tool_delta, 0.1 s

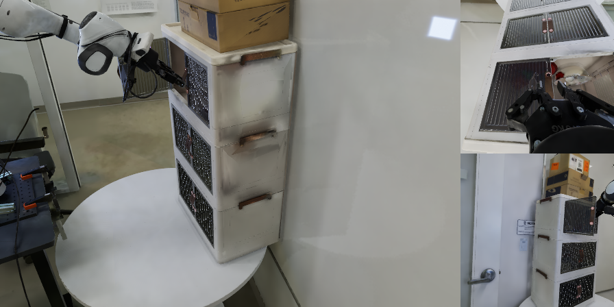R -168 441 1180, 72 65 25, -32 -1 95, 41. Camera 1125, 0 52 85, 100 0 0

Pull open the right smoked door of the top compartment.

R494499506501500501501
